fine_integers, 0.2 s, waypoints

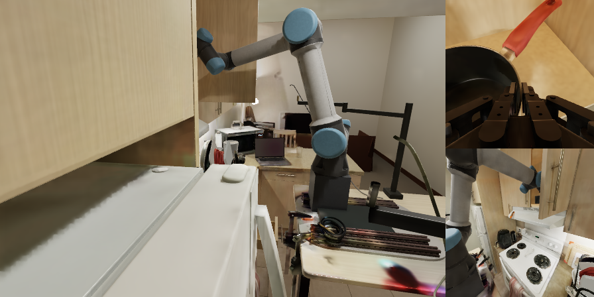R 774 -97 884, 74 -23 -63, -34 -94 -5, 6. Camera 254 1135 883, 19 -95 -26, -98 -19 0
77385,-9739,88383,27028,-5100,12905,647

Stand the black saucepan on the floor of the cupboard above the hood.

82421,-9820,87176,27069,-5111,12798,0
